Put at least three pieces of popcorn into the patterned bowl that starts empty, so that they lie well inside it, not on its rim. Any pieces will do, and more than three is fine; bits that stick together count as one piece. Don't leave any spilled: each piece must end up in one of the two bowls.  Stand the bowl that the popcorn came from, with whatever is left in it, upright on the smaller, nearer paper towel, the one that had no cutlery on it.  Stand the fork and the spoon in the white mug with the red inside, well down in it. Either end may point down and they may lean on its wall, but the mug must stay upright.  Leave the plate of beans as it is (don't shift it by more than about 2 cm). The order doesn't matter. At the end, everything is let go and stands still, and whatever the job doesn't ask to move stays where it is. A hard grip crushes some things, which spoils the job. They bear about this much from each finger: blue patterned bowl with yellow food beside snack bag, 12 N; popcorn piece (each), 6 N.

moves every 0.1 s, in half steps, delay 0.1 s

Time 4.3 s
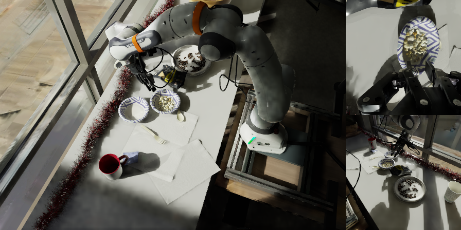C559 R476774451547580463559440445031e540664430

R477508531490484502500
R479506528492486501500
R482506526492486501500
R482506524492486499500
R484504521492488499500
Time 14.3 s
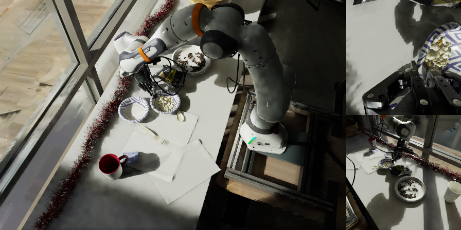C559 R478789450539587469573450453014e542662430

hold
hold
hold
R498500502505502505500
R498500502510502512500
R498500502508502513500
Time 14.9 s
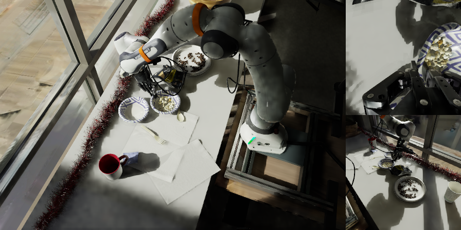C559 R478789451537588471574453453014e543661429

R502500500508502509500
hold
hold
hold
hold
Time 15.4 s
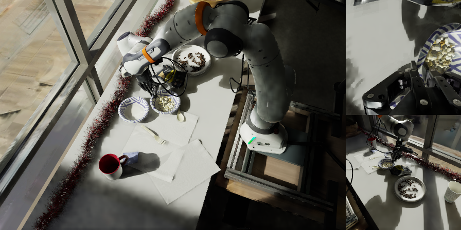C559 R478789451534590473576457451014e545658428

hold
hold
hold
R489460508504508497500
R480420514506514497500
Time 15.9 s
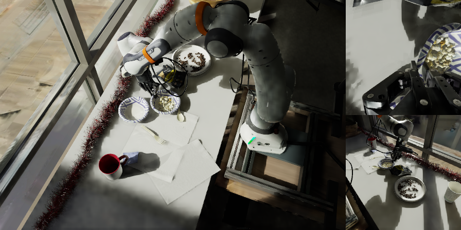C559 R478789451534590474575457450014e546657428

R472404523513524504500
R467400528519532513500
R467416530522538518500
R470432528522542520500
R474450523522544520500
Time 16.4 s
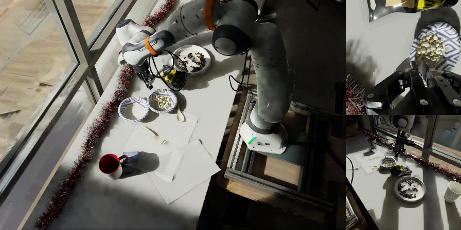C559 R472775456524595479568469434013e551652425

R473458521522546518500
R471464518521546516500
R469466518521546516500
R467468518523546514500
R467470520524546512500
